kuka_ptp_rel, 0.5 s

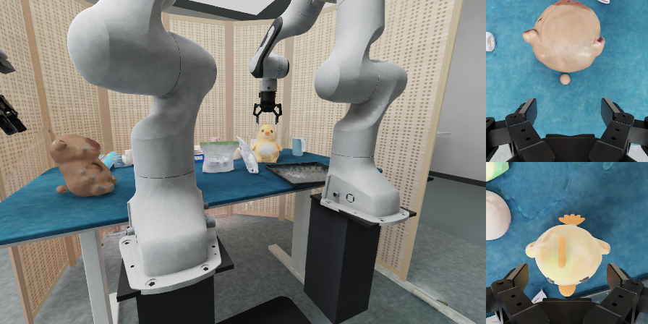R joints -6 10 1 -120 0 129 -23, 570 -297 200, 0 0 -100, -44 -90 0, 85. L joints 35 7 19 -121 -20 108 101, 336 596 204, 6 -42 -90, -99 -14 0, 70. Camera -437 277 251, 89 -39 -22, -40 -92 1

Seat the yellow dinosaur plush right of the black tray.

R: PTP_REL {A1 -0.11, A2 2.87, A3 0.06, A4 -1.42, A5 -0.06, A6 4.34, A7 0.01}
R: GRIP(83.2)
L: GRIP(70.0)
